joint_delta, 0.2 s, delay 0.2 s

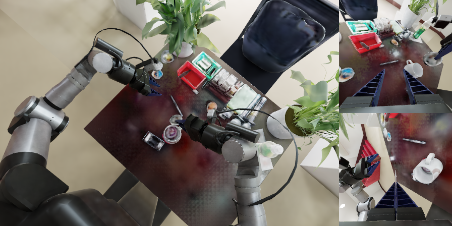R joints -60 -30 45 -74 -99 62 -47, 396 95 220, -3 78 -62, -20 -62 -76, 3. L joints -24 52 -4 -80 94 68 125, 459 254 193, 39 -66 -64, -59 -71 37, 53. Camera 278 38 932, 17 14 -97, 65 -76 0

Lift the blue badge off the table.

R500490536444575497563497 L499486477535424429454501
